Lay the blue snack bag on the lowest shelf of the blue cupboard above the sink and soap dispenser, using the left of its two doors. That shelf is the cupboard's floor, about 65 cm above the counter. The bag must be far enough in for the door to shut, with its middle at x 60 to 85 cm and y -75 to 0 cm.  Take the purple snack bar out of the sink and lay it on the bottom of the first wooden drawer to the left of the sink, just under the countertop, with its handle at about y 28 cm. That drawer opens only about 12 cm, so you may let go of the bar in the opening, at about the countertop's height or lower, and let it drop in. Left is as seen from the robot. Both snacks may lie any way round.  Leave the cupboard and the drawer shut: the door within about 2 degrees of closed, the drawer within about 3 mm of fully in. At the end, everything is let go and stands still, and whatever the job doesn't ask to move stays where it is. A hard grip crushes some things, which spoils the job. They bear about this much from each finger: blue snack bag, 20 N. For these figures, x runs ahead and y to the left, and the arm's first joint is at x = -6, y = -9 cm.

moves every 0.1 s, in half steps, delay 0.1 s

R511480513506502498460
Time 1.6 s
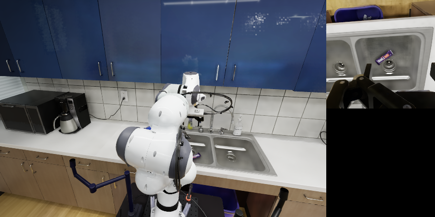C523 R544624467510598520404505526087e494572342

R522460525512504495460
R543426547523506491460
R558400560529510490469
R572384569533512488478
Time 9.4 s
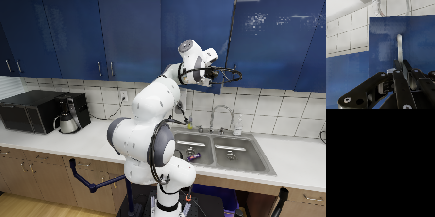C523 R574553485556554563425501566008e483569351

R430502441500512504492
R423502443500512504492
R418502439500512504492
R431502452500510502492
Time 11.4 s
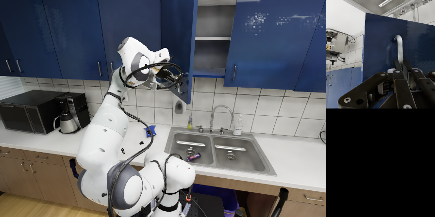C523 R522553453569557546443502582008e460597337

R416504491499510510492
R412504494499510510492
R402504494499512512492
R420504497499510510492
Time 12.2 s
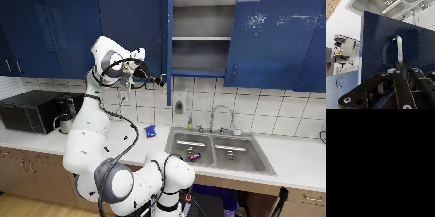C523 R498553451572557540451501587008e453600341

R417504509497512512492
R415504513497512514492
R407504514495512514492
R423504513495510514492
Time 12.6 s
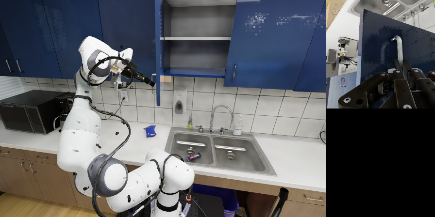C523 R487553451573557536455501589008e449600346

R419504519495510514492
R415504521497512516492
R410504524497512516492
R422504523497510516492
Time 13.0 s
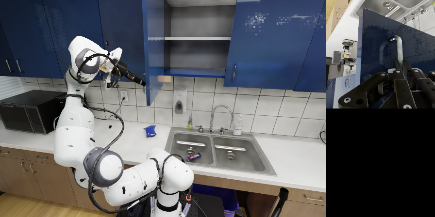C523 R475553453575558533459501591008e446598352

R428504524495510516492
R438504522495508516492
R445504521495508516492
R451504521497506514492
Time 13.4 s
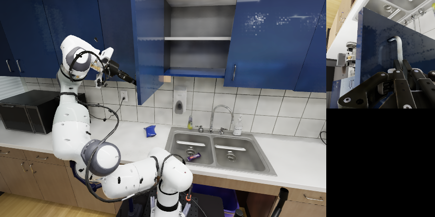C523 R466553456575559529463501593008e443596359

R457504517497506514492
R463504516497504514492
R467504514497504514492
R471504514497504514492
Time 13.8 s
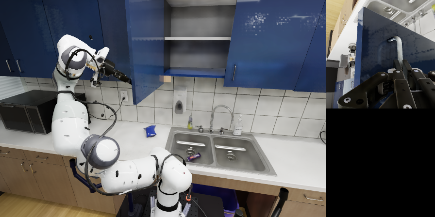C523 R461553458576559527465501594008e442595363

R471504512497504514492
R471504512497504514492
R477504511497502512492
R481504509497502512492
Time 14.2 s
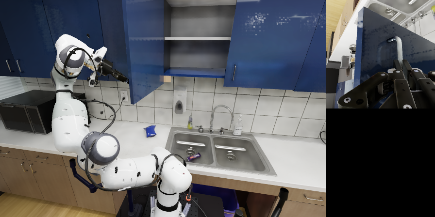C523 R458553459576560526467501594008e441594366

R488504505497502512492
R488504505499500512492
R488504505499500512492
R488504505499500512492
R490504505499500512492
R490504505499500512492
R488504505499500512492
R464490502499500512540
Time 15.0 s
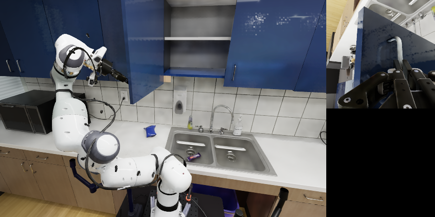C523 R458553459575560526467501594008e441593367

R440474498499500512540
R432474470495496516540
R444470440491492517540
R462472431491490519540
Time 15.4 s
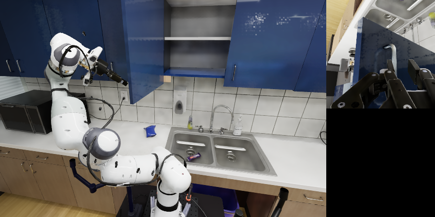C523 R451554458573563525465503594032e441591369

R487486421489486523540
R509500414484484525540
R524514407482482527534
R527514426485484521525
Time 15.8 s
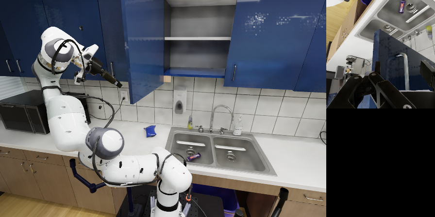C523 R447554447567570526459505591067e445589365

R531522426485484521516
R535528424483484521507
R539534416481484521500
R535528428487488517500
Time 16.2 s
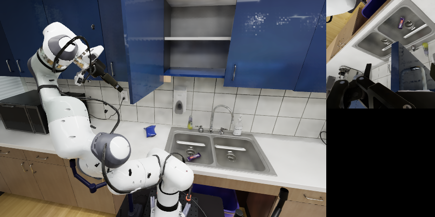C523 R450558437557578526450508586087e451588355

R540532430487484517500
R549540429485482517500
R557548425483478519500
R570552438485474519500
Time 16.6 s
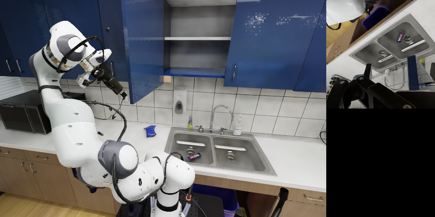C523 R455563428549584524442511580087e458589346

R581554453485472517500
R586556469487470517500
R591552494491470513500
R593550512493472510500
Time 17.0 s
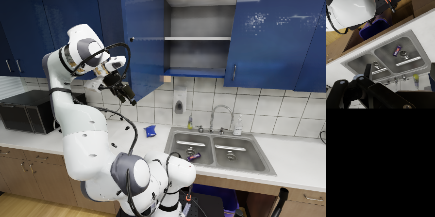C523 R463569421540589522431513571087e465592336

R597546524496472508500
R579534521498480504500
R579528525500482502500
R580524531502482500500
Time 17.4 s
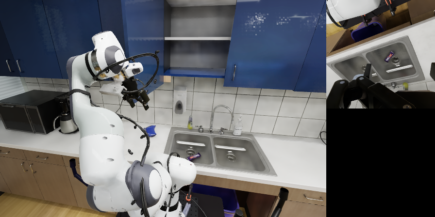C523 R475577425531593523420512559087e474594330

R586526537502478500500
R572520529502482500500
R574522529502482500500
R578520533502480500500
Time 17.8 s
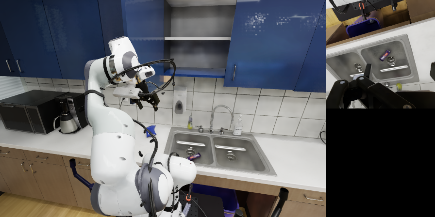C523 R485582431527593525415512551087e478594327

R586522537502478500500
R572518529502482500500
R572520531500482502500
R574522537500482500500
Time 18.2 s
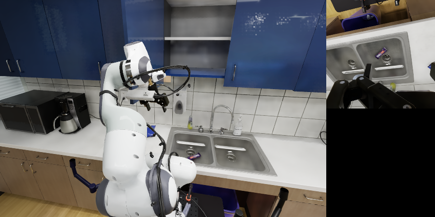C523 R494585437524593527410511543087e482594326

R581526543500480500500
R568520536500484500500
R566524540498484500500
R565528546498484498500
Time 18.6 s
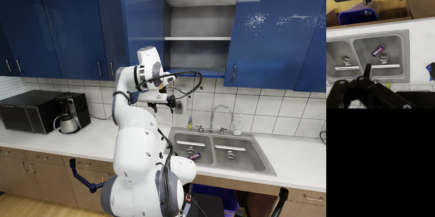C523 R504591443521593529406511533087e487593325

R571534553498482498500
R559526544498486498500
R557532546498488498500
R557534550498488496500
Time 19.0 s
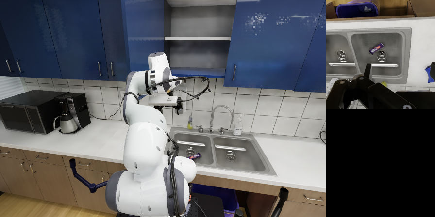C523 R512597450519593530404512525087e490591326

R561542556498488496500
R551532545498490496500
R547538547498492496500
R547540551498492494500
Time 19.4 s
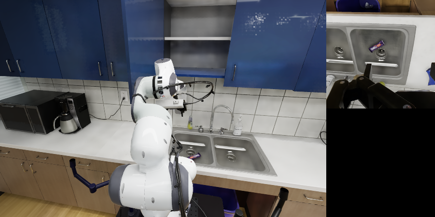C523 R518604457519593530403514520087e492588327

R548548559499492492500
R541540547498494494500
R539544551498496494500
R537546552501496492500
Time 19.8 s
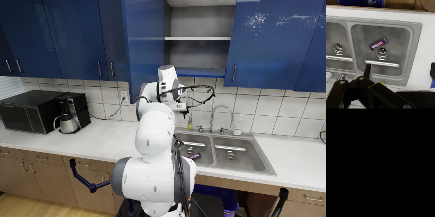C523 R522612465521593530403517516087e493584330

R538554559501496490500
R533544546499498492500
R529548548499500490500
R527548554501500490500
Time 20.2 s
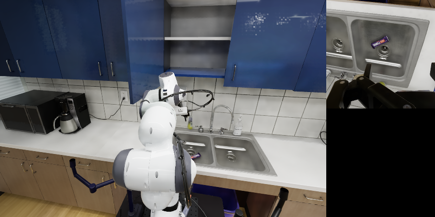C523 R526621472524592531403521514087e494580334

R528556560501502488500
R525546550501504490500
R527548550501508488500
R527550556501508488500
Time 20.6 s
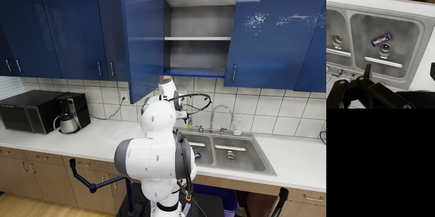C523 R527630479527591532404525511087e494574339

R528558562501508486500
R525546550501508488500
R527550554501508488500
R526552558501508488500
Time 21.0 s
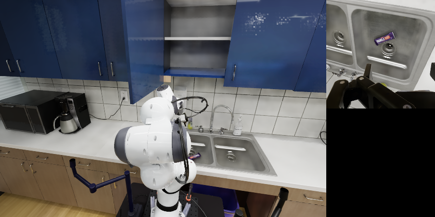C523 R528639487533589532405531511087e492568348

R526558564501508488500
R525548554501508490500
R524550558501508490500
R524552562503508490500
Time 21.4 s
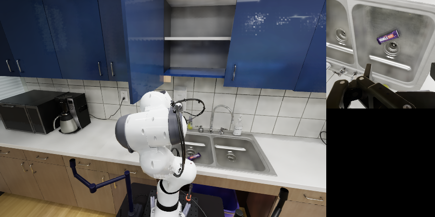C523 R530648493538587531407536512087e491562359

R526558570503508488500
R522546560503508490500
R522548566502508492500
R524548572503508490500
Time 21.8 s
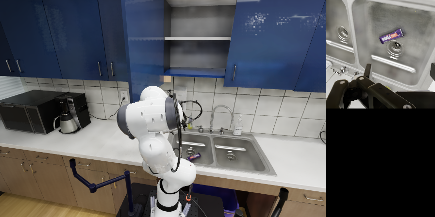C523 R531658500543585531410541513087e489558372

R525554580503508490500
R522544570502506492500
R519550573502506494500
R519552579504506494500
